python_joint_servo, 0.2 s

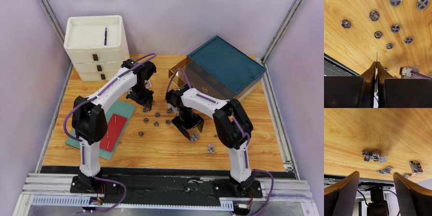R joints 40 118 88 -74 4 4, 232 -127 51, -13 -21 -97, 60 -80 9, 61. L joints -30 115 106 -80 -1 -90, 318 86 134, 1 0 -100, 86 -50 1, 0. Camera -164 1 957, 51 2 -86, 3 -100 -1
right.servo_j([0.690, 2.053, 1.529, -1.285, 0.071, 0.067])
right.gripper.move(0.061)
left.servo_j([-0.516, 2.002, 1.848, -1.402, -0.009, -1.563])
left.gripper.move(0.000)

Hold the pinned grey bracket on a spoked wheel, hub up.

right.servo_j([0.685, 2.076, 1.508, -1.241, 0.070, 0.068])
right.gripper.move(0.062)
left.servo_j([-0.513, 1.993, 1.837, -1.395, -0.002, -1.560])
